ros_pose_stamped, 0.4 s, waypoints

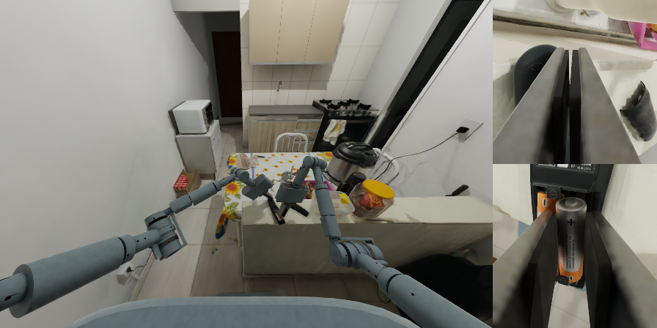R 484 -185 45, -24 30 -92, 23 -91 -35, 13. L 605 -145 31, 13 -64 -76, 15 -74 65, 1. Base. Camera 69 -5 694, 79 0 -61, 0 -100 -1
right_pose: {position: {x: 0.4840, y: -0.1852, z: 0.0454}, orientation: {x: -0.971, y: -0.134, z: 0.103, w: 0.168}}
right_gripper: {position: 0.0132}
left_pose: {position: {x: 0.6053, y: -0.1455, z: 0.0311}, orientation: {x: 0.933, y: 0.095, z: 0.033, w: 0.347}}
left_gripper: {position: 0.0012}
base: {forward: 0.0000, left: 0.0000, turn_left: 0.000}

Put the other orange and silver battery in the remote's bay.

right_pose: {position: {x: 0.4840, y: -0.1852, z: 0.0434}, orientation: {x: -0.970, y: -0.127, z: 0.127, w: 0.164}}
right_gripper: {position: 0.0000}
left_pose: {position: {x: 0.6059, y: -0.1445, z: 0.0291}, orientation: {x: 0.937, y: 0.092, z: 0.031, w: 0.336}}
left_gripper: {position: 0.0022}
base: {forward: 0.0000, left: 0.0000, turn_left: -0.001}
